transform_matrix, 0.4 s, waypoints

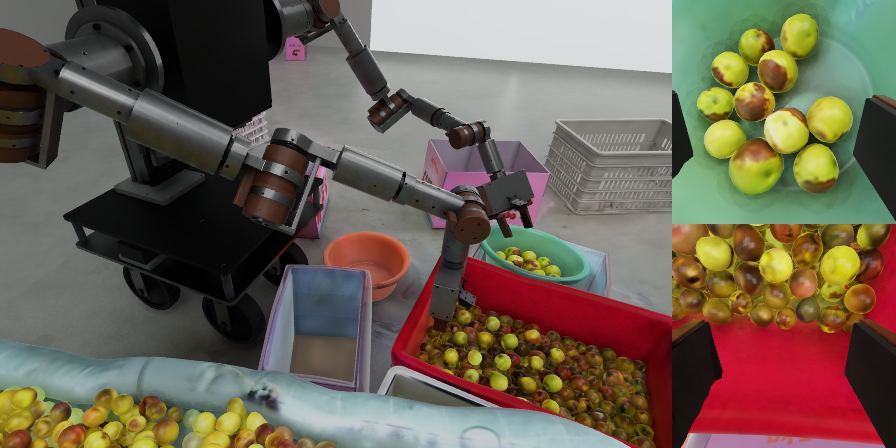R 699 -83 303, 2 2 -100, 3 -100 -2, 57. L 809 306 314, 54 -32 -78, -61 -78 -10, 65. Base. Camera 752 -730 952, -35 75 -56, 90 43 0
right matrix: 0.999 0.029 0.022 0.699 0.029 -0.999 0.020 -0.083 0.022 -0.019 -1.000 0.303; gripper: 0.057
left matrix: 0.573 -0.615 0.542 0.809 -0.534 -0.782 -0.322 0.306 0.621 -0.105 -0.776 0.314; gripper: 0.065
base: 0.000 0.000 0.000

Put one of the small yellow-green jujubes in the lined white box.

right matrix: 0.999 0.031 0.026 0.701 0.030 -0.999 0.022 -0.080 0.026 -0.021 -0.999 0.293; gripper: 0.055
left matrix: 0.570 -0.622 0.537 0.813 -0.541 -0.776 -0.325 0.305 0.619 -0.105 -0.778 0.305; gripper: 0.063
